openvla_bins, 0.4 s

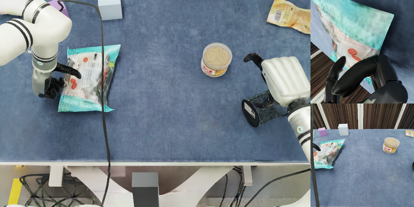R 230 -50 749, -58 12 81, -26 -97 -4, 96, tips -35 74 132, -45 158 134, -44 80 83, -55 83 62, -71 78 51. L -244 -70 921, 57 -20 80, -76 23 60, 62, tips 28 86 124, 50 137 139, 49 78 90, 57 81 65, 73 78 54. Camera 850, 0 -40 -92

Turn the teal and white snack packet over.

128 128 128 128 128 128 255 128 128 128 128 128 128 128 128 128 128 128 128 128 128 128 146 128 125 128 133 127 153 128 128 128 128 128 128 128 128 128 128 128 128 128 128 128
